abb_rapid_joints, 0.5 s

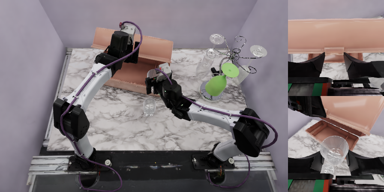R joints 49 85 51 24 28 4, 353 -12 222, 92 35 -17, 36 -93 1, 68. L joints -26 99 96 -26 -9 -6, 466 109 278, 85 -23 -48, -26 -97 0, 69. Camera -164 56 955, 50 -2 -87, -2 -100 2
T_ROB_R: MoveAbsJ [48.7,85.3,51.3,23.9,27.7,3.5], vmax, fine, tool0;
T_ROB_R: g_MoveTo 68.4;
T_ROB_L: MoveAbsJ [-25.9,99.2,95.7,-25.7,-9.0,-5.8], vmax, fine, tool0;
T_ROB_L: g_MoveTo 69.3;

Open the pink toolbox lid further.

T_ROB_R: MoveAbsJ [58.2,102.3,71.3,19.7,46.3,7.2], vmax, fine, tool0;
T_ROB_R: g_MoveTo 27.9;
T_ROB_L: MoveAbsJ [-24.3,110.5,115.4,-26.5,-8.6,-3.7], vmax, fine, tool0;
T_ROB_L: g_MoveTo 28.3;
